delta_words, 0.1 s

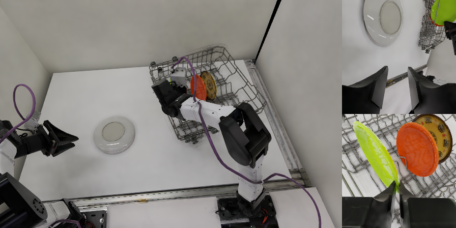R 42 707 572, 30 42 86, 95 -19 -24, 5. L -377 680 342, 53 58 62, 55 -79 27, 39. Camera 846, -2 83 56, 100 2 0

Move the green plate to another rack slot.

R right 9 down 33 near 4 cw 2 tipright 3 close 5 L right 0 tipaway 0 open 1
